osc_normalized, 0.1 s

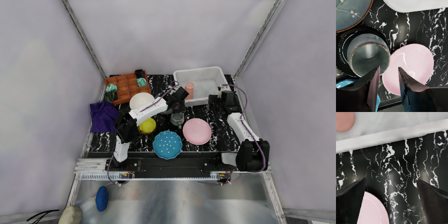R 353 -303 156, 77 -2 -64, -4 -100 -1, 83. L 317 -70 153, 47 -27 -84, 5 -94 34, 27. Camera -178 15 971, 51 0 -86, 0 -100 0

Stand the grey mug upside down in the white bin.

[0.000, 0.000, 0.000, 0.002, -0.004, 0.001, -1.00, 0.001, 0.003, 0.000, 0.000, 0.000, 0.000, 0.33]
